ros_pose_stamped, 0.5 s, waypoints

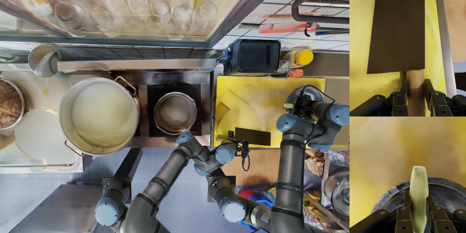R 494 -635 122, 0 0 -100, 98 -20 0, 20. L 302 -344 38, -3 -37 -93, -100 9 0, 25. Camera 594 3 1173, -14 -3 -99, 0 -100 3
right_pose: {position: {x: 0.4941, y: -0.6348, z: 0.1220}, orientation: {x: -0.774, y: -0.633, z: 0.002, w: 0.001}}
right_gripper: {position: 0.0196}
left_pose: {position: {x: 0.3015, y: -0.3441, z: 0.0376}, orientation: {x: 0.662, y: -0.724, z: 0.130, w: 0.141}}
left_gripper: {position: 0.0247}

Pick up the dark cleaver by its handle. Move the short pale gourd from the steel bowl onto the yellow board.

right_pose: {position: {x: 0.4805, y: -0.5019, z: 0.0869}, orientation: {x: -0.745, y: -0.667, z: 0.000, w: -0.001}}
right_gripper: {position: 0.0004}
left_gripper: {position: 0.0000}
